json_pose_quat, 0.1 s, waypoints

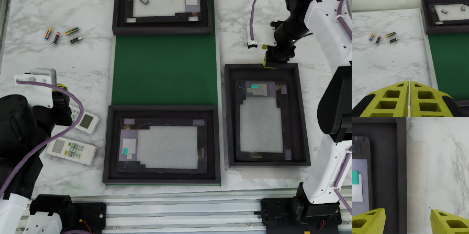R 420 -243 83, 4 24 -97, 100 -2 3, 43. L 285 278 204, 87 -8 -48, -10 -100 -1, 0. Camera -1 -2 856, 30 2 -95, -2 -100 -3
{"right": {"position": [0.420, -0.243, 0.083], "rotation": [0.072, -0.706, -0.697, -0.098], "gripper": 0.043}, "left": {"position": [0.285, 0.278, 0.204], "rotation": [0.021, 0.859, -0.045, 0.510], "gripper": 0.000}}

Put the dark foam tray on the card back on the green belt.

{"right": {"position": [0.413, -0.241, 0.079], "rotation": [0.092, -0.704, -0.699, -0.088], "gripper": 0.044}, "left": {"position": [0.286, 0.278, 0.205], "rotation": [0.020, 0.859, -0.044, 0.510]}}
